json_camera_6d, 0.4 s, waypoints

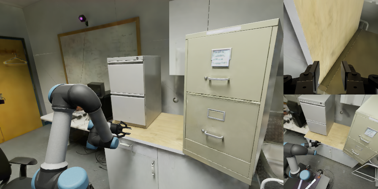R -103 285 1077, 90 24 35, 20 -97 16, 29. Camera 645, -5 -97 -24
{"arm": {"position": [-0.103, 0.285, 1.077], "rotation": [-0.380, 0.077, 0.922, 0.197, -0.967, 0.162], "gripper": 0.029}}

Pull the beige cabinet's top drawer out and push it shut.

{"arm": {"position": [0.001, 0.177, 0.954], "rotation": [-0.347, 0.038, 0.937, 0.192, -0.975, 0.111], "gripper": 0.029}}
